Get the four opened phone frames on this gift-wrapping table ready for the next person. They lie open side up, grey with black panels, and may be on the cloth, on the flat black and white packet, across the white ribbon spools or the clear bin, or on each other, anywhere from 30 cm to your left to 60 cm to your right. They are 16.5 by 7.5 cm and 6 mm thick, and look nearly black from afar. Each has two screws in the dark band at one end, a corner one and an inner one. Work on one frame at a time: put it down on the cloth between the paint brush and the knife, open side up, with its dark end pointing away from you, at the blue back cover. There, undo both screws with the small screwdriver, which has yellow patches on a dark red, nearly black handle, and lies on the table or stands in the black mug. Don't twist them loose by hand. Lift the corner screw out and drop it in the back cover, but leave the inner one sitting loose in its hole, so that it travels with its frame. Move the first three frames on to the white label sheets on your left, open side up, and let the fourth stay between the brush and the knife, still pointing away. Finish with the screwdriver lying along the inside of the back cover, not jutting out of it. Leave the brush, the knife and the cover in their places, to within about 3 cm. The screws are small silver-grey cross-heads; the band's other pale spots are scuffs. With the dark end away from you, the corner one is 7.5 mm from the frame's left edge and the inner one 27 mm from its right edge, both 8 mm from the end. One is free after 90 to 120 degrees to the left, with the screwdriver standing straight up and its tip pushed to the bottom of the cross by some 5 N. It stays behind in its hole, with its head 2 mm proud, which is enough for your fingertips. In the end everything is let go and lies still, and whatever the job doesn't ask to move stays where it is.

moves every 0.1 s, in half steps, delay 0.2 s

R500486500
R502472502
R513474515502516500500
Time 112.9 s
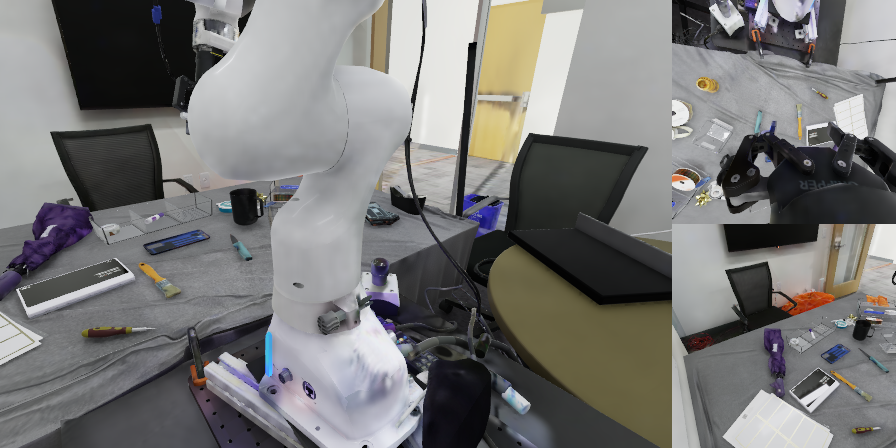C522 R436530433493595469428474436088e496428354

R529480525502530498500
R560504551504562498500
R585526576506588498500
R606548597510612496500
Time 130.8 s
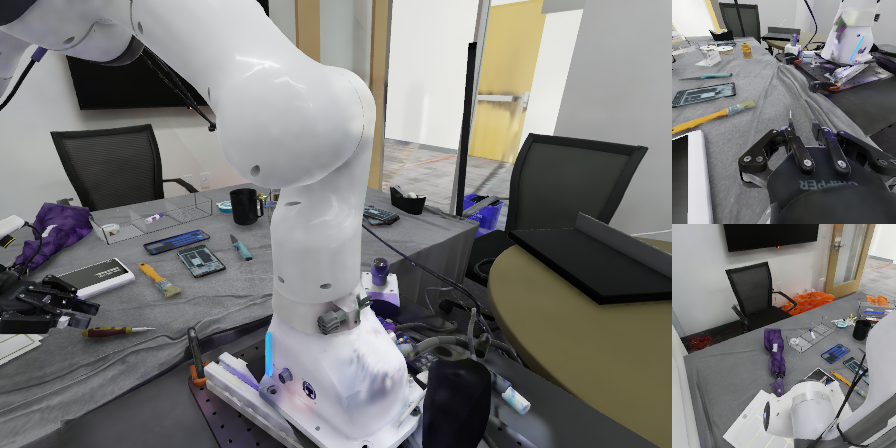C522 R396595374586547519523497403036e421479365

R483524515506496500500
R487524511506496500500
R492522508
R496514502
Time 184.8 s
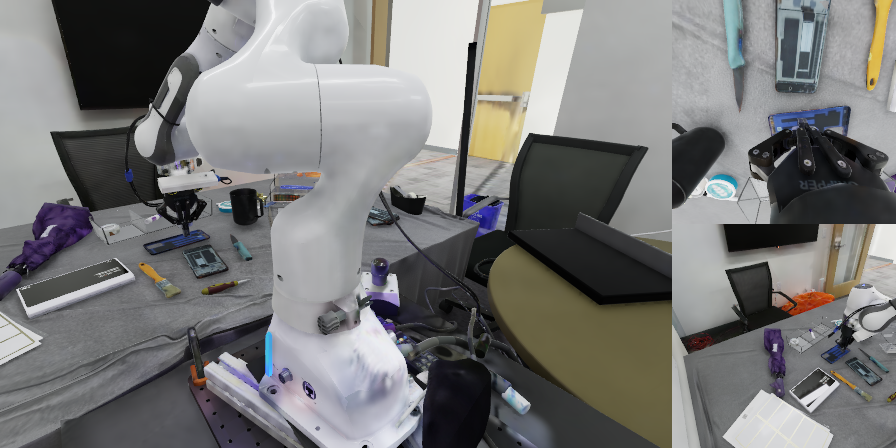C522 R395602474497600500418498443003e473468415

R502512502500500492498
R504508504502500492498
R504506504502500492498
R506506504502500492498
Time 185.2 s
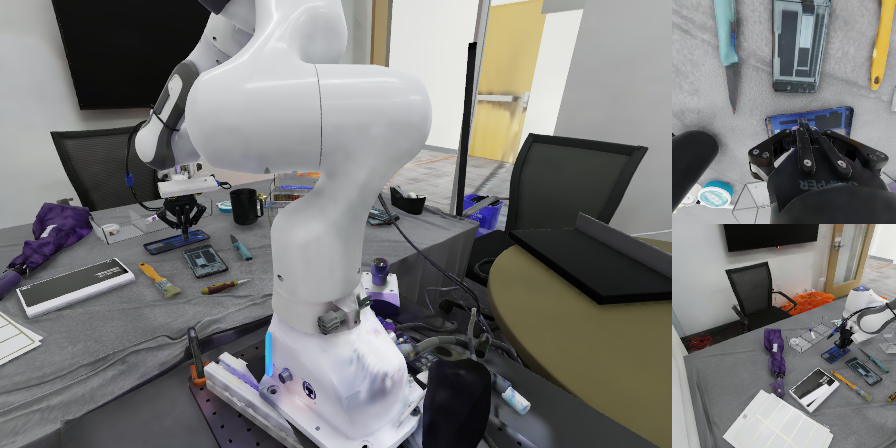C522 R394604474497600499418497443003e472470416

R506504502500500494498
R506504502500500494498
R506504502500500494498
R504504502502500494498
hold
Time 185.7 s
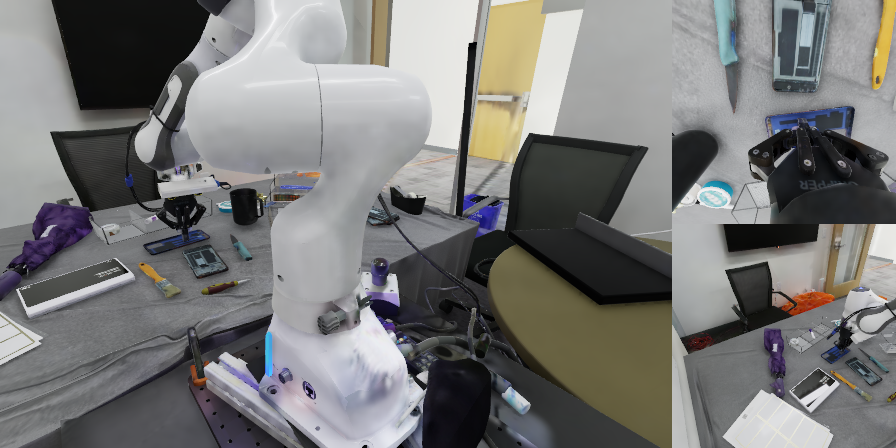C522 R394604474498600499418498443003e471470416

hold
hold
R504500502
R504500502
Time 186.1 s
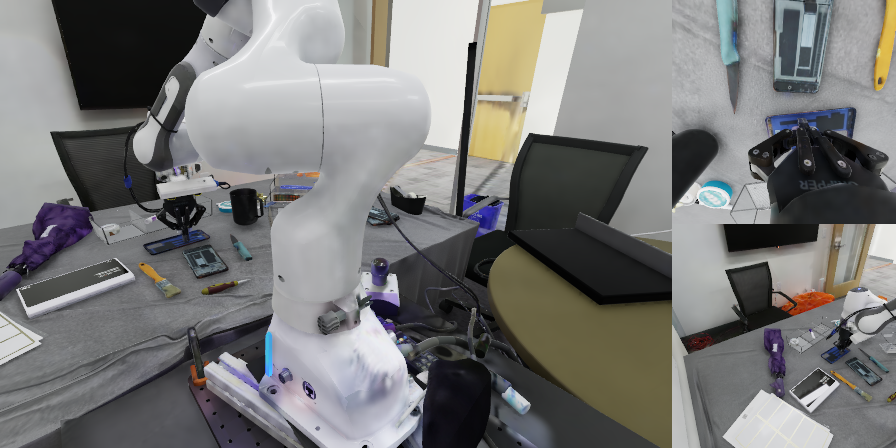C522 R394605474500600500419500442003e471471415

hold
hold
hold
hold
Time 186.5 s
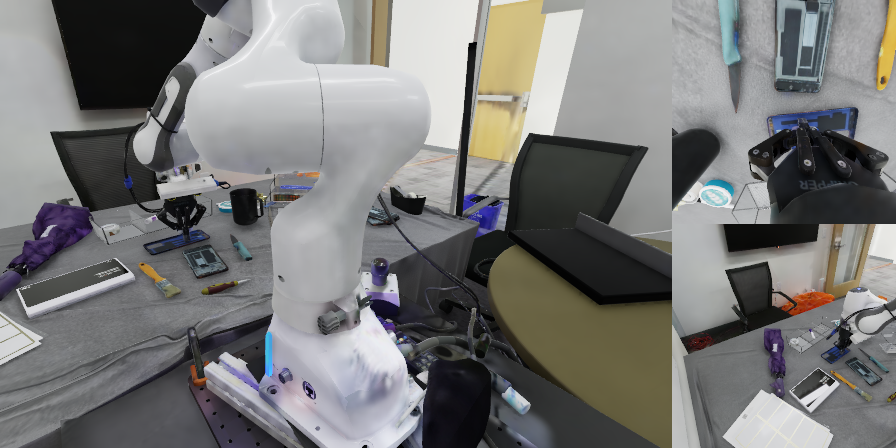C522 R395605475500600500418500443003e470471415

R500498498498500500514
R500498498498500500512
R502482496498500500511
R502466496500500502508
